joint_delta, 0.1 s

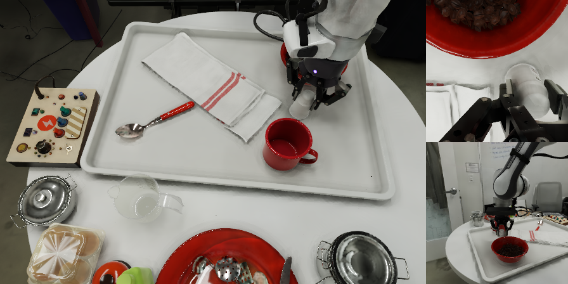R joints 17 38 2 -110 -2 148 61, 591 205 49, 0 0 -100, 64 77 0, 37. Camera 952 -8 557, -45 1 -89, 1 100 0

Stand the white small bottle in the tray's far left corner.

R507488495522502463516463
